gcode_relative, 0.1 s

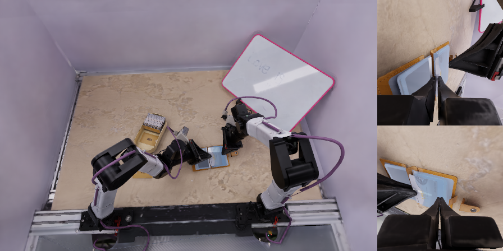R 259 -180 26, 6 39 -92, 9 -92 -38, 0. L 247 -109 19, 43 -79 -44, 3 -47 88, 5. Camera -86 -27 938, 47 0 -88, -4 -100 -2

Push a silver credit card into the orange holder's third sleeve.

T2 G91 G1 X-0.2 Y2.6 Z-0.1 A0.0 B0.0 C0.0 S19.2
